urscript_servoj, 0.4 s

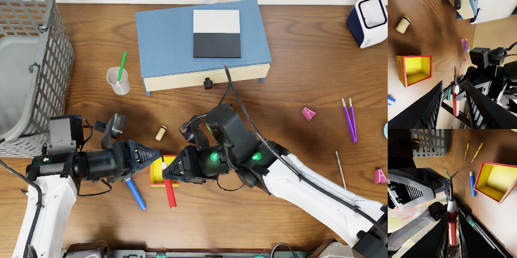R joints 41 88 50 -9 -47 51, 189 92 161, -15 85 -51, 12 -49 -86, 14. L joints 7 68 39 -45 60 -16, 223 131 169, 25 -84 -49, 9 -48 87, 38. Camera 33 39 898, 33 0 -94, 0 -100 0
servoj([0.7235, 1.5415, 0.8804, -0.1639, -0.8289, 0.8913]) # right
rq_move(217) # right
servoj([0.1167, 1.1818, 0.6798, -0.7853, 1.0471, -0.2748]) # left
rq_move(155) # left

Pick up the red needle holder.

rq_move(255) # right
servoj([0.0105, 1.1674, 0.6192, -0.6134, 0.9950, -0.5205]) # left
